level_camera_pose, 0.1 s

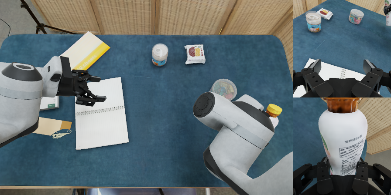R 372 690 132, 72 68 -11, 36 -51 -78, 46. L -169 662 299, 78 60 15, 34 -21 -92, 85. Camera 824, -1 93 37, 100 1 0
R593672283572568489536449422046 L458666325578560515534479408085

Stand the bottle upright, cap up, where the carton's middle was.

R598670282576564493530455415030 L467666322576562517531488406085
